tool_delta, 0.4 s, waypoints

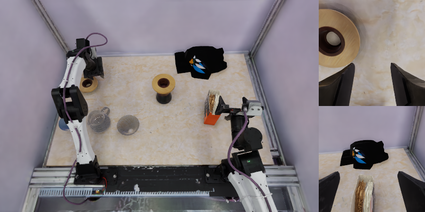R 265 670 401, 5 -19 98, 100 7 -3, 91. L -382 856 676, -3 90 43, 99 -4 14, 55. Camera 955, -3 87 49, 100 4 0

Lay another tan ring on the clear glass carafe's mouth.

R500500500500500500500 L505472514506499494499
